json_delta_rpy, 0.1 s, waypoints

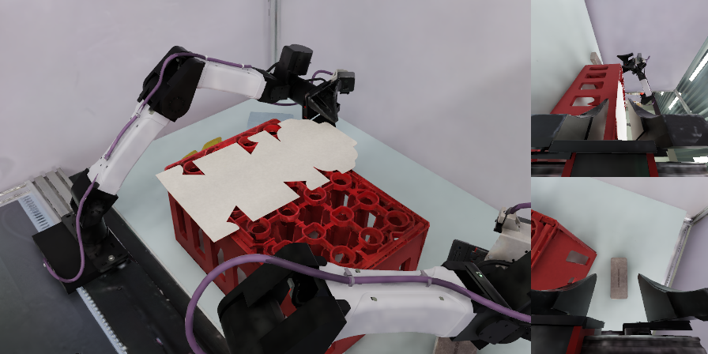R 373 -363 185, 77 34 -54, 39 -92 -1, 86. L 504 85 218, 5 -100 -4, -11 -4 99, 39. Camera -179 -491 817, 49 58 -65, 77 -64 1

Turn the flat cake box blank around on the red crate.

{"right": {"rotation": {"roll": 0.2, "pitch": 0.8, "yaw": 0.2}, "grip": 1.00}, "left": {"position": {"x": 0.7, "y": 1.8, "z": 2.3}, "rotation": {"roll": 0.0, "pitch": -0.7, "yaw": 0.5}, "grip": 0.46}}
